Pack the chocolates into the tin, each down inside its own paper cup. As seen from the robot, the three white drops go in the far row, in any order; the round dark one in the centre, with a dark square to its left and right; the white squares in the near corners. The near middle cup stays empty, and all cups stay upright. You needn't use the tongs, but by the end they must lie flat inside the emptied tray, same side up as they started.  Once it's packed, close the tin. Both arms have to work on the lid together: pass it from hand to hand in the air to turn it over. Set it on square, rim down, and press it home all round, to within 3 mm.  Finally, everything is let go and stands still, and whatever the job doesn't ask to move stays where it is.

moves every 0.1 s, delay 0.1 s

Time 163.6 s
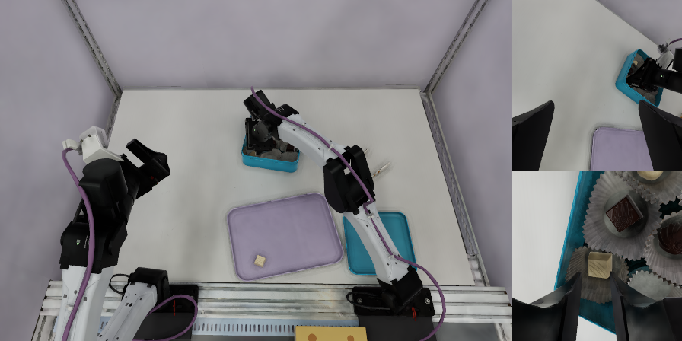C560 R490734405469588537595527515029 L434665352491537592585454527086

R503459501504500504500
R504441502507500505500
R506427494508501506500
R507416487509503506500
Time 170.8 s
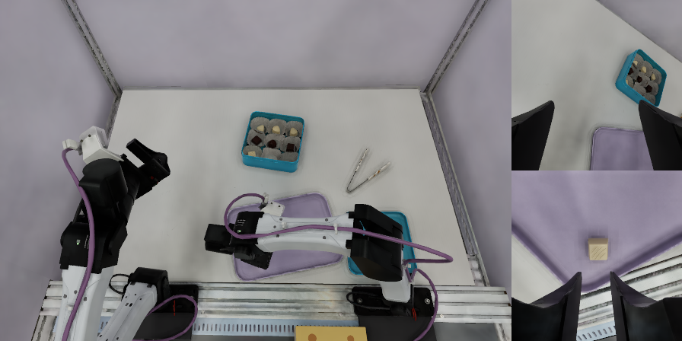C560 R496727318514593533593499463029 L434665352491537592585454527086

R502512502500500500527
R503519504500500500520
R501521505
R498519506
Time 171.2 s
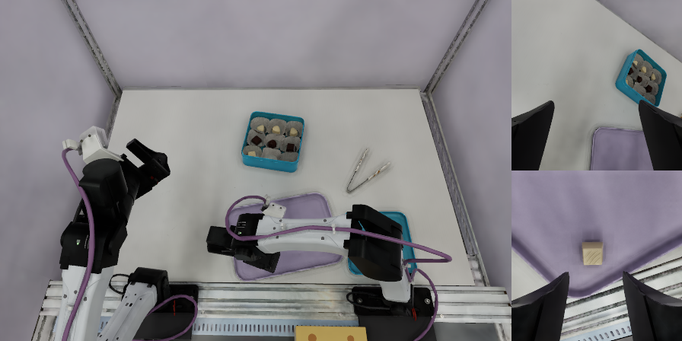C560 R498731317517593533593497463055 L434665352491537592585454527086

R496514507
R495511507501499503500
R495509507
R497510507
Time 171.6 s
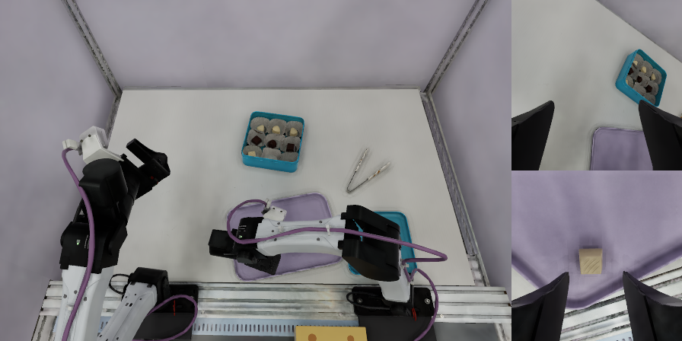C560 R498735317516593533593497463055 L434665352491537592585454527086

R498510507
R499509507
R498508507
R498506507
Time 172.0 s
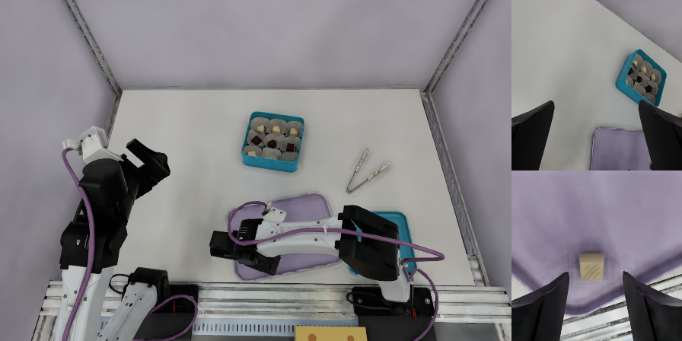C560 R498737318516593533593498463055 L434665352491537592585454527086

R498504506
R499503506
R499502506
R499502506
